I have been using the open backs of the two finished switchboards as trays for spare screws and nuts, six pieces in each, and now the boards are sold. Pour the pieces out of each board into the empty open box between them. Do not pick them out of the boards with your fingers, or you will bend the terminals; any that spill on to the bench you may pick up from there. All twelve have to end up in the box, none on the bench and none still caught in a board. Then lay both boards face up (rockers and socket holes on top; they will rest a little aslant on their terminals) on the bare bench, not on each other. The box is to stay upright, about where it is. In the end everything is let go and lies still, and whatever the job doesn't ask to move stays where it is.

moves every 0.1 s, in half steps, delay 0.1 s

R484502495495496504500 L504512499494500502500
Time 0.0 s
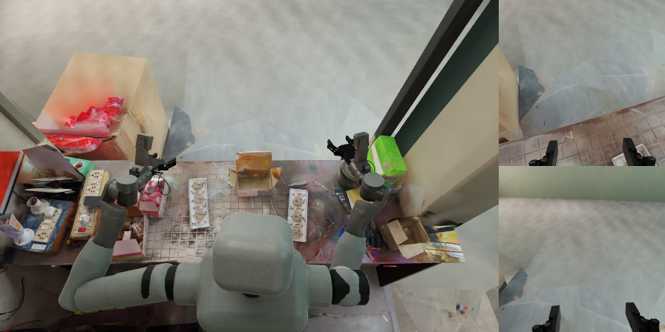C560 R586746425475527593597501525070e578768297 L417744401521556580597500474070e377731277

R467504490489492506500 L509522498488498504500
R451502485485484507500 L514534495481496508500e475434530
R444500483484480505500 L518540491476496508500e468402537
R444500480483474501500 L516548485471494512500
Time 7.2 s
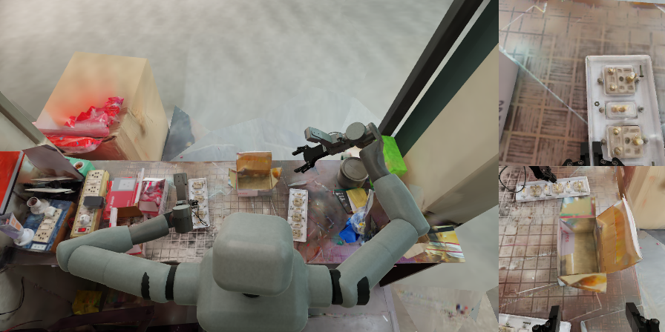C560 R541752399425566497496500600070e614712324 L434793376491580559599499515004e375716300

L500504500
L500494500
L500484503
L499466511
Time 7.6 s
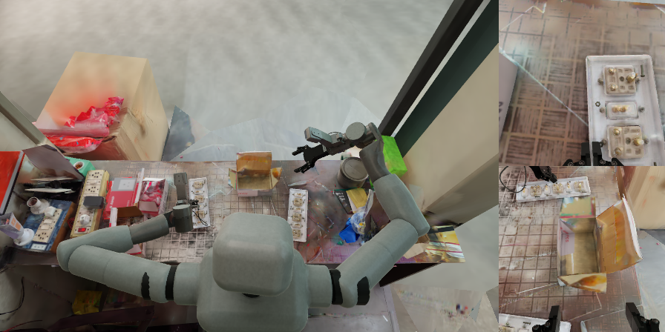C560 R541752399425566497496500600070e614712324 L434793376491580559599500515002e375716300

L498450520
L498460520
L499480511
L500494503
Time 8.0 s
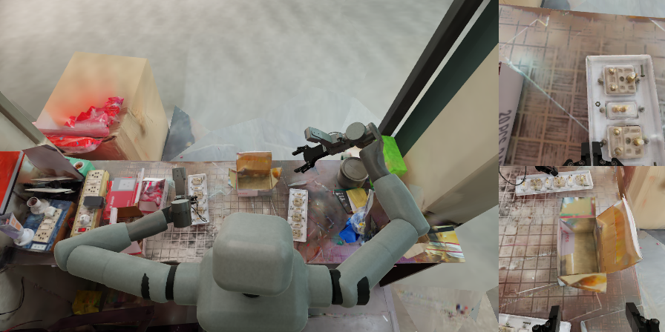C560 R541752399425566497496500600070e614712324 L434787378491581559599500515002e375714300

L500494503
L500496503
L500496503
L500496503
L500496503
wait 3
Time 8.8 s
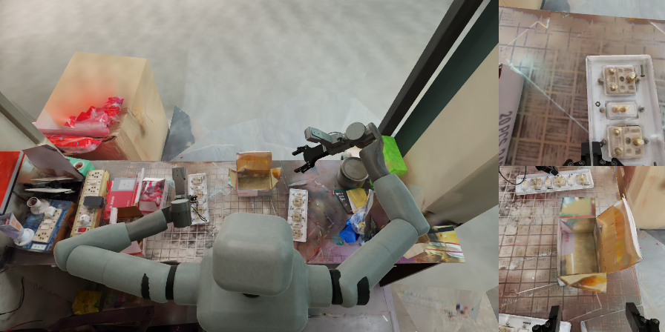C560 R541752399425566497496500600070e614712324 L434787378492580559599500515002e375714300

hold
L500484503500504500498
L499468506500508500498
L501458507500518500498
L503458508500524500498
L501460507500530500498
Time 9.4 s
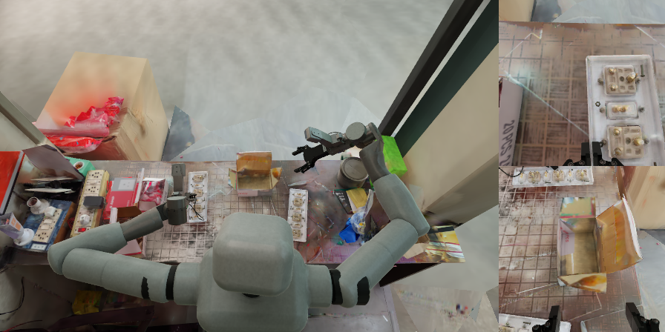C560 R541752399425566497496500600070e614712324 L434781379497581559600500505002e373710296

L502462509500534500498
L500464510501534502498
L503468513501534502498
L504472515498534501498
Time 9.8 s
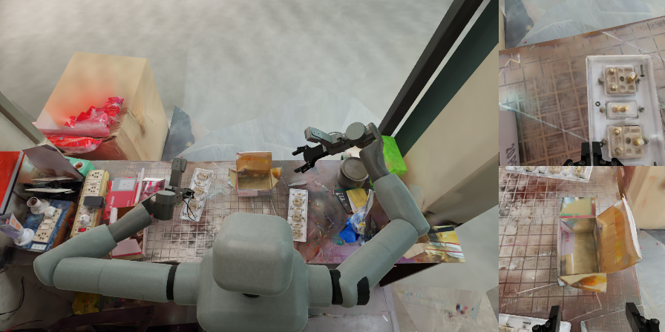C560 R541752399425566497496500600070e614712324 L436773380513581558598500479002e371705289

L505474516498534501498
L510474520498534501498
L513476520498534501498
L520478522498534501498
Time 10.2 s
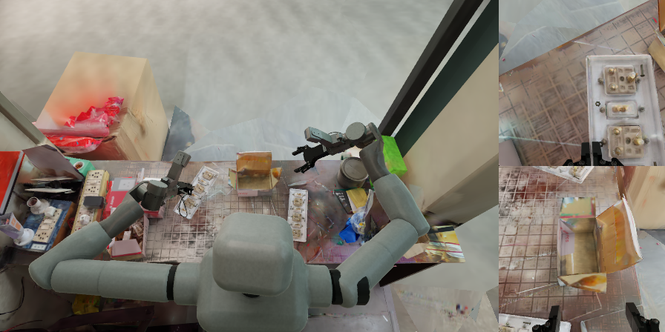C560 R541752399425566497496500600070e614712324 L439768383527582551588500453002e371704288

L523480523498534501498
L528480524497536500498
L532480525496536501498
L536480527497534502498
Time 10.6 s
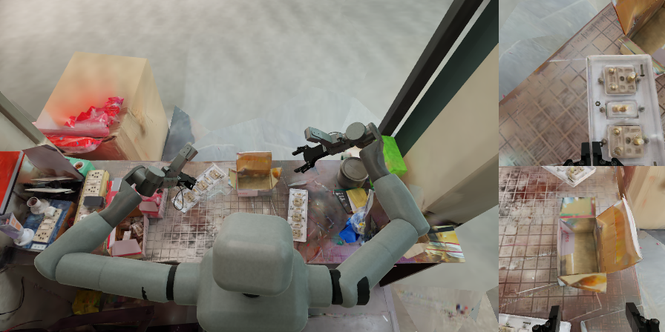C560 R541752399425566497496500600070e614712324 L444764387538583541573500431002e372705294

L542480528497534502498
L548484526494534505498
L554486527495534506498
L559486527495534509498
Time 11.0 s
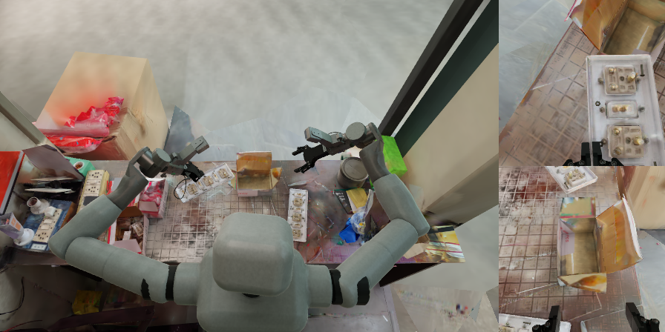C560 R541752399425566497496500600070e614712324 L453761392544585528552501415002e376706308

L561488526493532511498
L539492518496518505498
L533496513496514511498
L533500513492516516498
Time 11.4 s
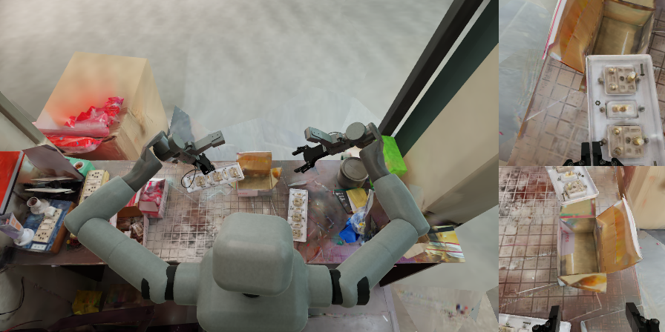C560 R541752399425566497496500600070e614712324 L462759396544588518536501407002e383703320

L541496511495516514498
L529498511497510515498
L523500507494508515498
L519500505496506511498
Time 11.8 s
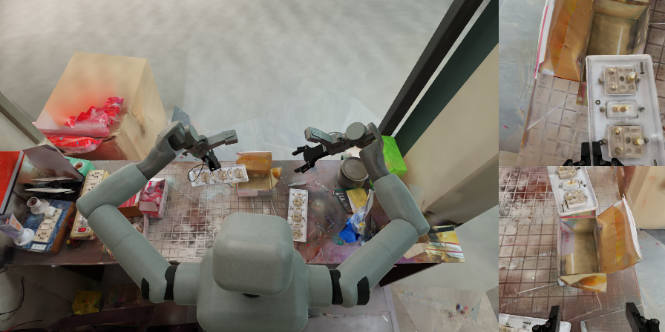C560 R541752399425566497496500600070e614712324 L468759398535593511527501404002e391699330

L512500506497502512498e530462522
L511502501495502514498e534454521
L508500504497502510498
L506502505497502512498
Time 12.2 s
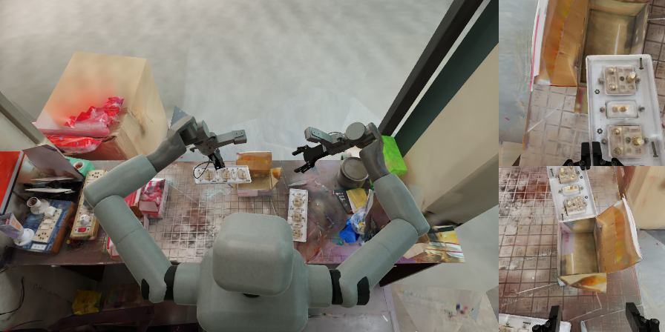C560 R541752399425566497496500600070e614712324 L471759399527596507523500403002e398692336

L508504501495502516498
L513504500495502516498
L510504503495500516499e546454517
L504504502497498510498e532462508
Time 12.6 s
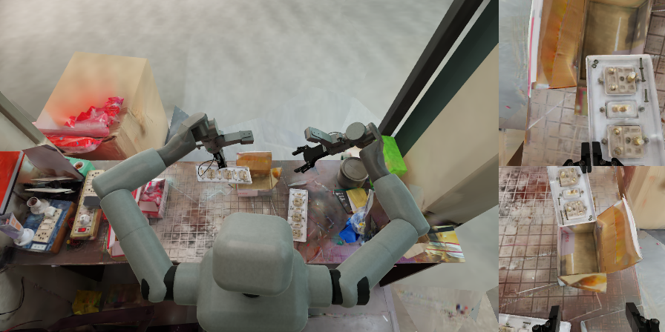C560 R541752399425566497496500600070e614712324 L474759399517599503522499402002e405687340

L496500505
L494500502
hold
hold
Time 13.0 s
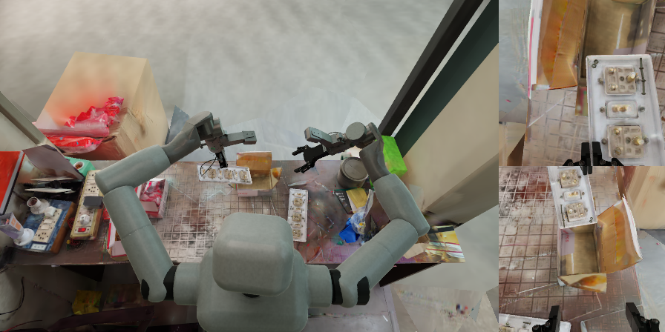C560 R541752399425566497496500600070e614712324 L474759400513599503522500403002e408683340

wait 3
L504500502507506502498
L506500505512510503498
L512498506519516505498
L515494509523520507498e498484494
Re503476500 L521494507526524508498e498480491
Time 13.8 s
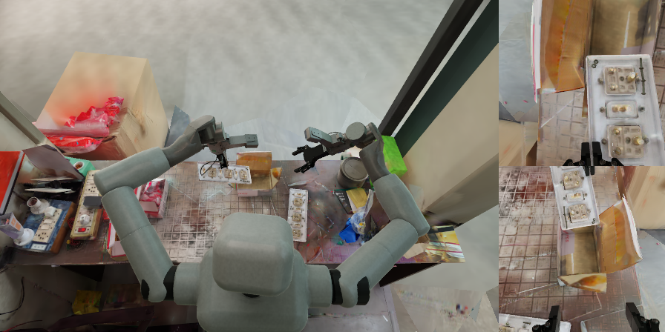C560 R541752399425566497496500600070e614712324 L474759401511599511517509402002e407683340

Re506472501 L517494509527524509498
R507500502 L518496504527524509498
L518494504527524509499
L520494500527526509498
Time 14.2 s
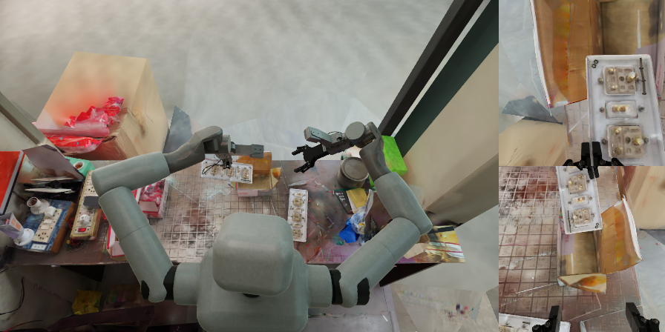C560 R541751400425566497495499600070e615709324 L478758404509595529499529404002e407680339

L520494502527526509498
Re503474500 L520494500526526510498
Re503472500 L520494500526524510498
R504500502 L522492498527526509498
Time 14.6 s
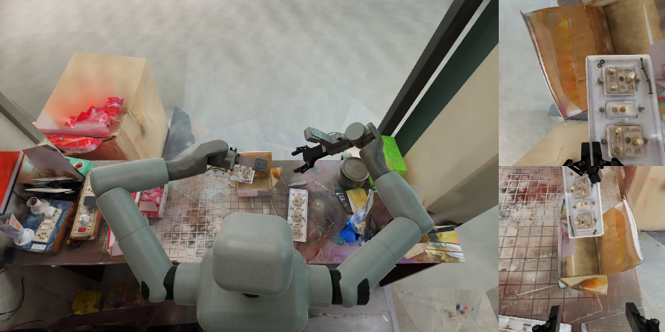C560 R541752399424565497496500600070e615707324 L482756405509588546480547414002e406679338

L520494497526526510498
L519494495524526512498e504482495
L521494494526526510498e506480495
Re501478502 L521492494527528512498
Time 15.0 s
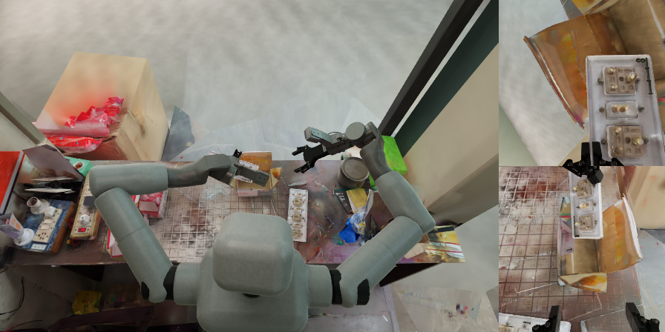C560 R541752399425566497496500600070e615705324 L486754405514577562459561432002e405677337

Re501476502 L521494491525528513498
L521494491524528512498
L523496490523528510498
L520496490523528510498
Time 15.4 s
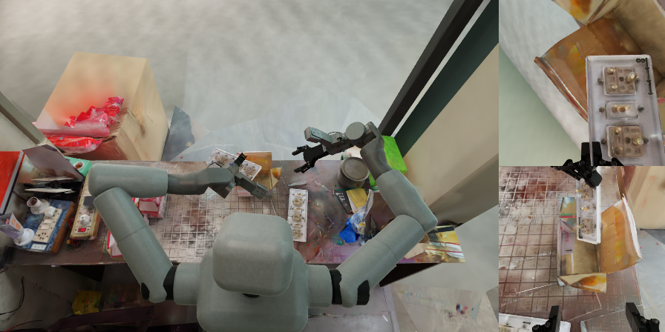C560 R541752400425566497496500600070e615703324 L490753404520567571444568452002e406674336

L519496488524528512498
L517496486523528510498
Re500480500 L517498486521530511498
Re500478500 L516498488521530511498e485510494
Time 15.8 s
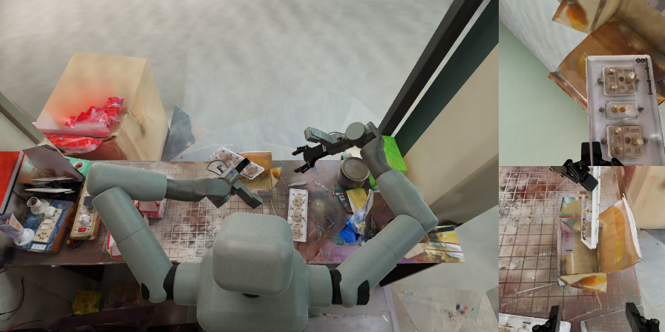C560 R541752399425566497496500600070e615703324 L494751403531556577432570477002e406672335

L513496487522528508498e478518494
L511502484519528505498
L512502483519530505498
L509500485519530505498e470524488
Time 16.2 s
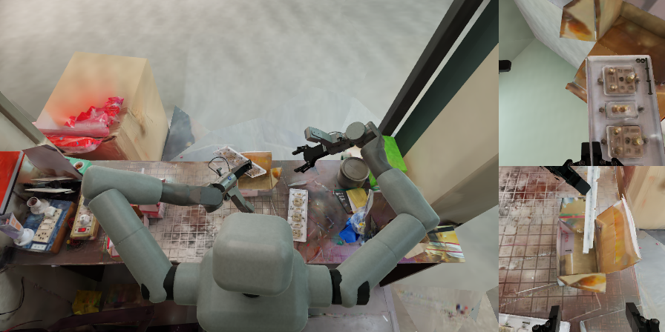C560 R541752400425566497496500600070e615700325 L499750400547544576425566508002e402674333

L507498487521530504498e463534485
Re498480501 L503502490518528501498
Re498480501 L504502489520528502498
R493498501498504504500 L500502490521528501498e466536483
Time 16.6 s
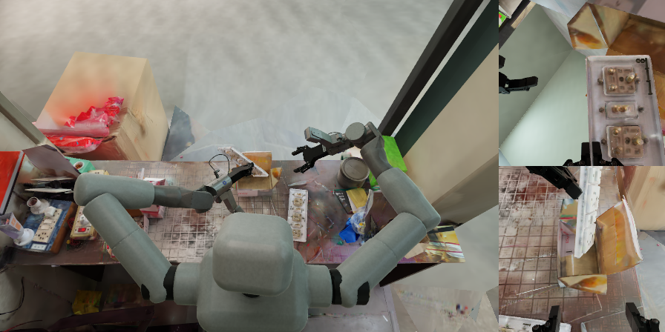C560 R541752399425566497496500600070e615699325 L501749397562535570428561532002e397677331

R480496500497508512500 L500502487520530500498e458548479
R466498496492510519500 L494500492516528495499
R461496495490512523500 L498496491519530495499
R454496496491512527500 L495500494519530495498
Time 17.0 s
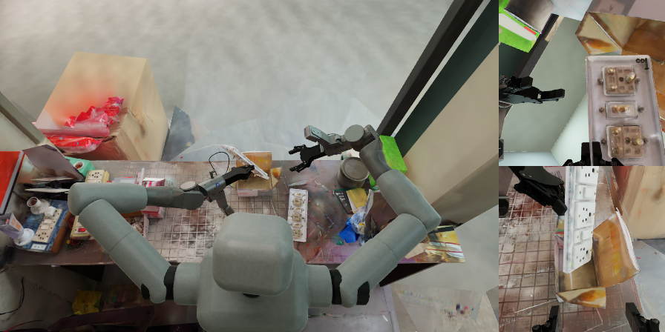C560 R536750400419558500502502600070e615700324 L502748393579524557441554560002e391685327

R452496494491510530500 L494504492518530494498e478552492
R451496495488508530500 L492504493519528492499e477562490
R450496498488508530500 L490500497518526491498
R448494498489504531500 L492500496520530490498
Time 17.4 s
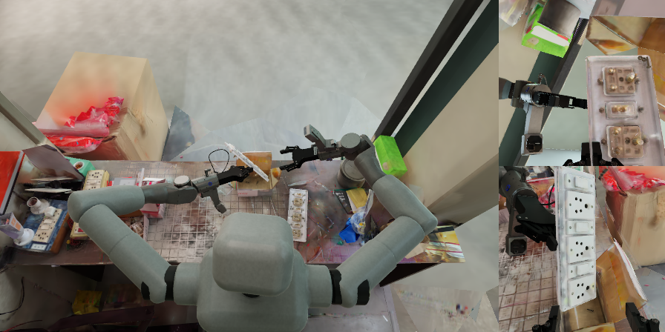C560 R526747400408540503508510599070e615705324 L501748391591513540459546579002e388693327

R449496496489502531500 L492498496519530488499e508546514
R450498501488500530500 L493502498519528488498e509552515
R450498501485500529500 L492500499519526485499
R470502501491500517500 L496502501511516491499
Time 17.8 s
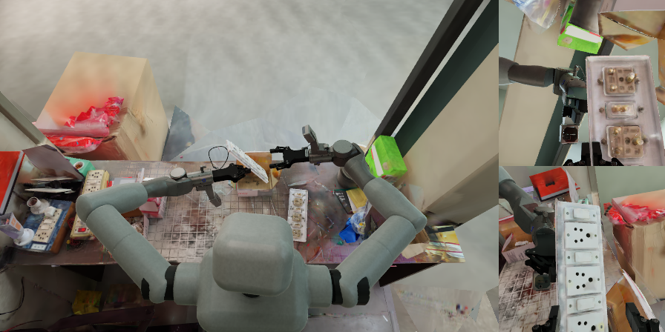C560 R516745400402518502505519598070e612712327 L499747389598500519482537591002e390700329

R474504500493498513500 L498504501508510494499
R471496505492496519500 L500500497509512493499
R467500500491496517500 L500502500508512494499
R478504502495498509500 L500500500505508496499
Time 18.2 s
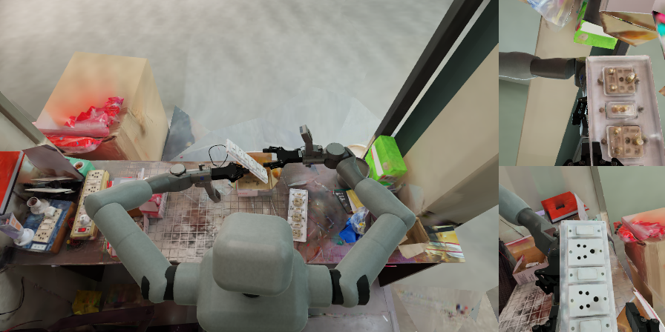C560 R510744400400505499500525597070e607716330 L499748389599494510492531595002e393704333

R484504499496498508500
R486504501496500508500 L503498498
R484506499496500505500 L503498498
R484504499496498505500 L503498498
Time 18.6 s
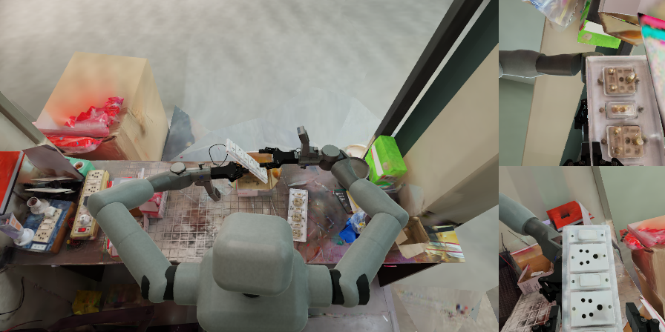C560 R507745400400500497497528596070e604719332 L498748389599494508495530595002e395705334

R483504501496498505500 L503498498
R483506501496498505500
R490504500
R496502501
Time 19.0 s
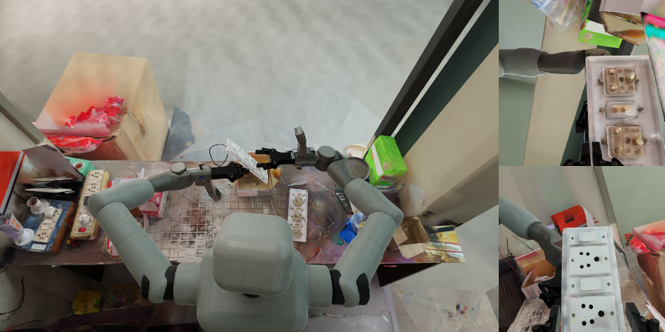C560 R504745400400496496495529595070e602721333 L499748389599493507495530595002e395706334

hold
hold
hold
R496504501502502499500
R490510500
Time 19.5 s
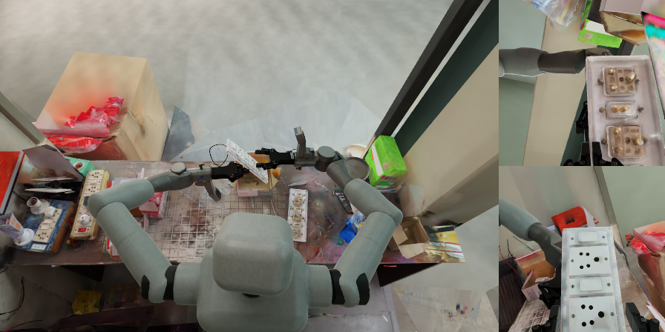C560 R503745400400496496495529595070e601721333 L499748389599493507495530595002e395706334

R490508497504500499500
R489510496
R489512496
R488514494
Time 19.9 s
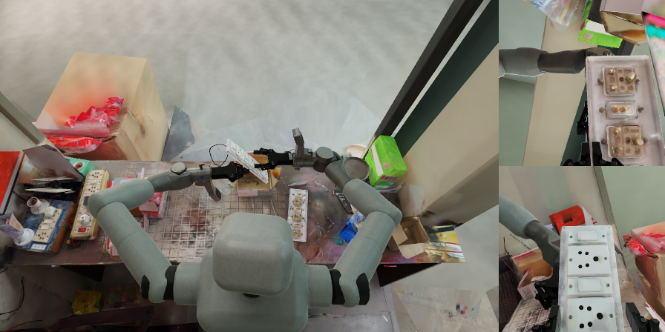C560 R502746400400496497496527596070e601722334 L499748389599493507495530595002e395706334

R488512494
R488512494
R489512496
R489512496
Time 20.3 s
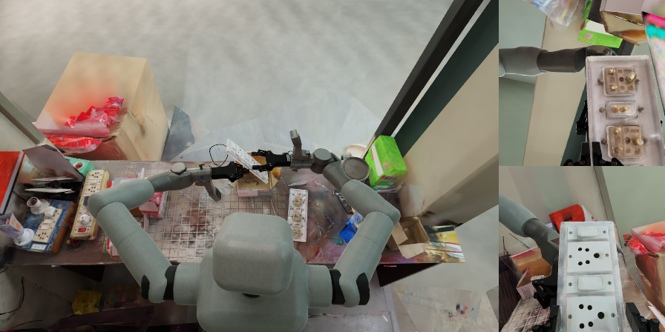C560 R500748399400496496496527596070e600722334 L499748389599493507495530595002e395706334

R489512496
R500500500
R500500500
hold
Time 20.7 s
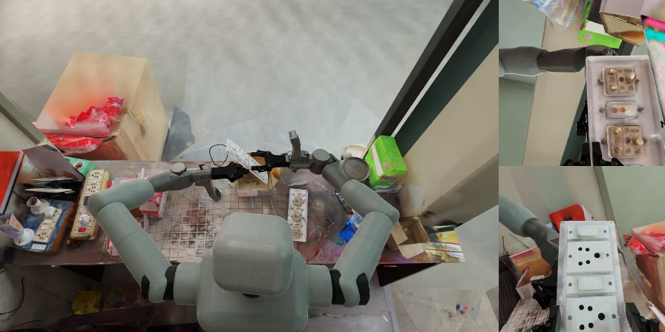C560 R499748399400496497496527596070e600723334 L499748389599493507495530595002e395706334

hold
hold
R500500500501500502470
R500500500501500502470
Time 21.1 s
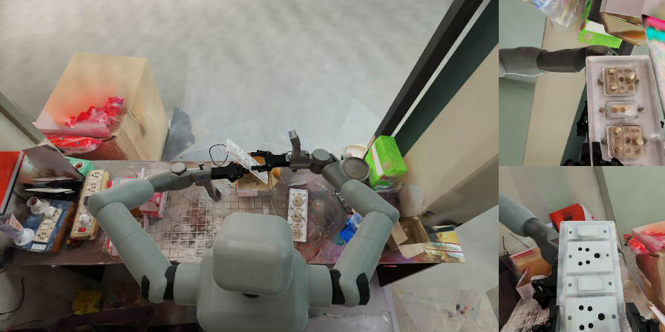C560 R499748399400496497496527596070e600723334 L499748389599493507495530595002e395706334

R500502500500500500480
R500504500500500500485
R500502500500500500485
R500502500500502500485
L499500498500500500514
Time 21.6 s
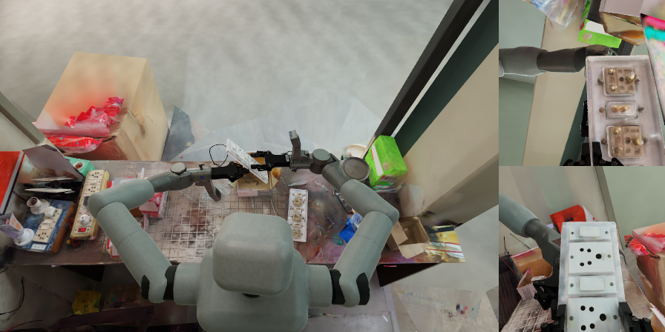C560 R499748399400495496495527596056e600723334 L499748389599493508495530595002e395706334

L497500500500500500508
R503494500 L486500498
R504486499 L476502498
R511472504 L458506498
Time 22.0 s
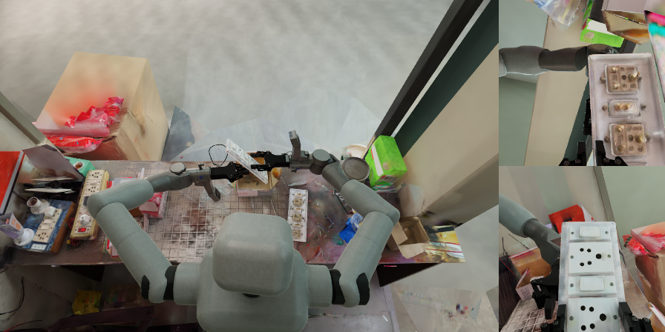C560 R499748399400496497496527596056e600722334 L497747388600493507496529596009e394705333

R518456506 L445510497
R519448488509496498490 L437506501486494505500
R517448466518492496490 L435498505475492507500
R517468446525488493490 L450496504469492506540
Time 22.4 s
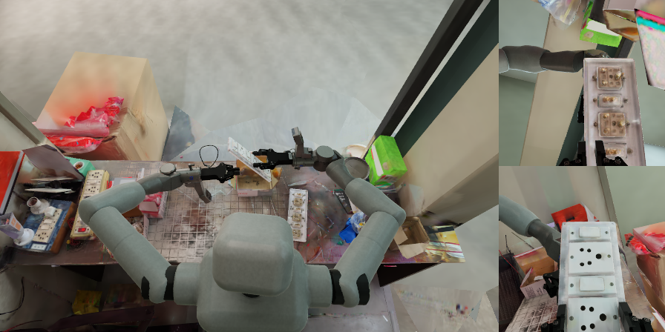C560 R502742397400498495494525597056e604719332 L488747387599494508494535594009e389704328

R520490434530486489490 L462502504465492507540
R514496459518492494490 L478504502478494504540e480500475
R512502460518492494490e520498480 L481504505478494504529e480502475
R513514445526486488490e524498476 L480506503466492506517
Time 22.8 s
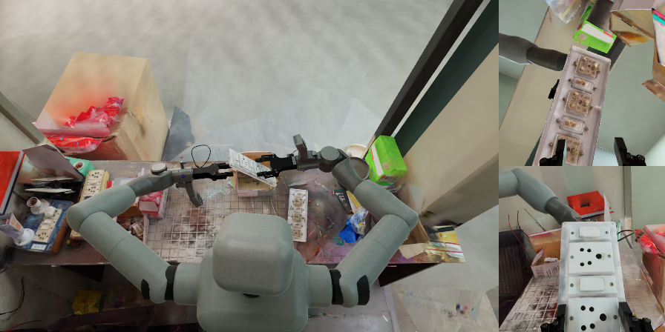C560 R504741387401505488488511599056e609715329 L482745388599499512490550586052e385702323

R511520436527484486490 L478508504462490507507
R509522437527486486490 L481506505462490507500
R505526441526486485490 L482508504464490505500
R503530442526484482490 L482508504464492505500
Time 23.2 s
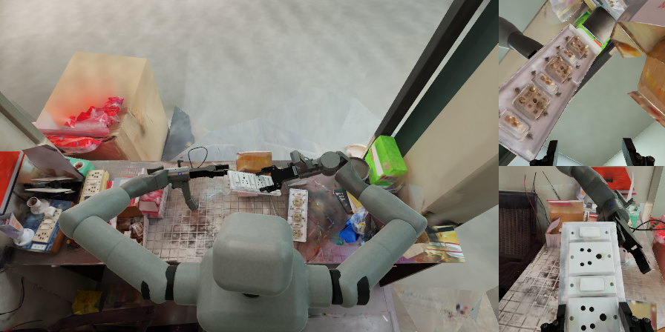C560 R506748374405522479477493597056e614713324 L479746389598507518483572567069e382700319

R498532446526484482490 L482512504464492505500
R495534451525486480490 L484510505464490505500
R492540453524486479490 L484512502462490504500
R490544452522486480490 L484510502462490504500
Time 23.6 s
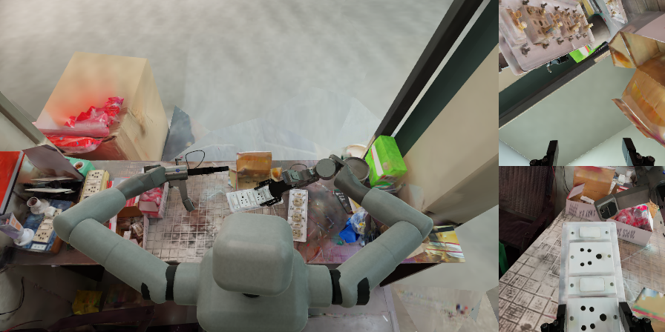C560 R506757363412541475465480591056e616711322 L476746390597514521478587545069e380698316

R488548456520486480490 L485512504462490504500e491504485
R489552460518486478490 L487510503465492504500e492506486
R490532475513490487490 L490508500478494502500
R489534476510492490490e494514505 L491510502481494502500
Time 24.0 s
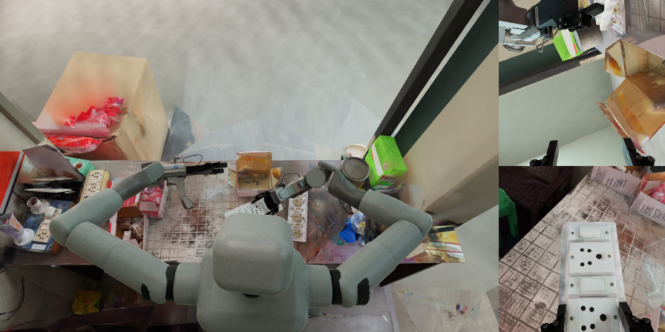C560 R504768356422557475454474585056e616710322 L475747391595521522474594522069e379698314

R490552477513492485490e491520507 L490512503474492502500
R486548473509492488490 L490510500477494503500
R488540481505494494490 L489510499477494503500
R493538488504496495490 L490512500477494503500
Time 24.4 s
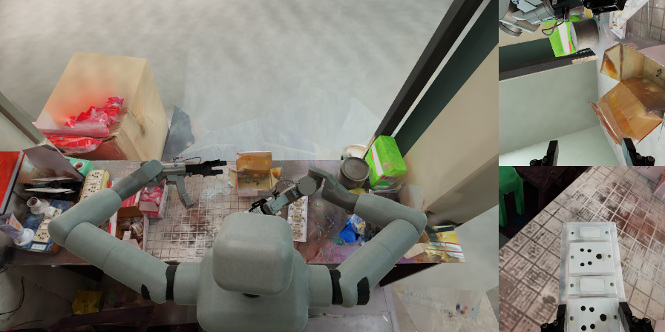C560 R502778351429567476447472580056e614713324 L474747391594525523473596505069e379697313

R496534488504496495490 L490512500481496502500
R497528492 L492512499484496502500
R496514495 L493510501490496503500
R498512497 L494510499487498503500
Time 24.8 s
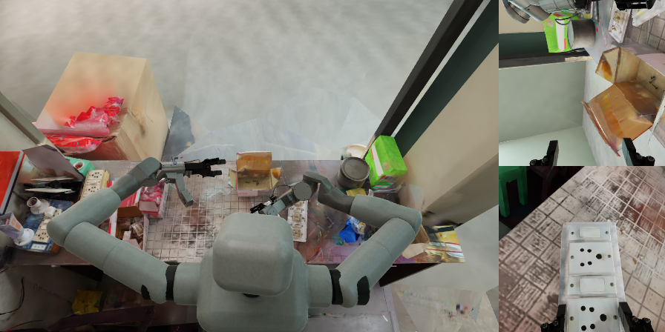C560 R502784350432570477445472578056e613714325 L473748392593528523473596493069e379696313

R497512500502498499490 L492510499484496502500
R499514498 L490512500485496504500e496504495
R498510497 L492510499487496503500
R499510498 L493508501486496501500
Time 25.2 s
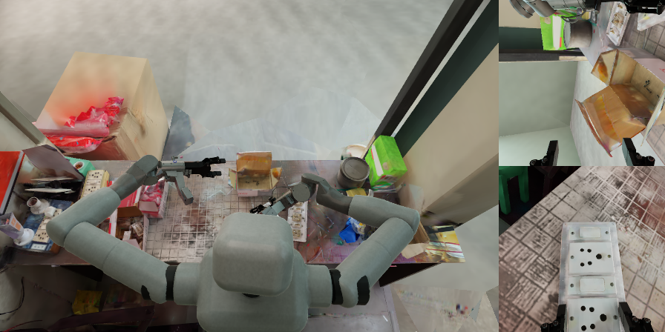C560 R501787349433570477444472578056e612715326 L472748392592531522472595483069e379695313

R499512498 L492510499484496502500
R499510498 L492512499487496503500
R499506498 L494510499494498502500
R502504499 L496510498
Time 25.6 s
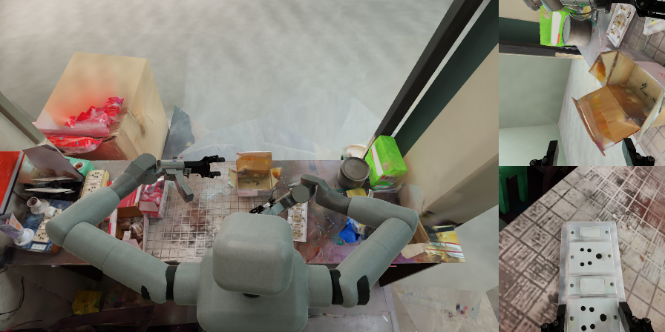C560 R501789349432570477444472578056e612716326 L472748392592533522473593474069e379695312

R502504499 L498508497
R503504498 L495510496
R503504498 L495510496
R503504498 L496508498
R503504498 L497504500
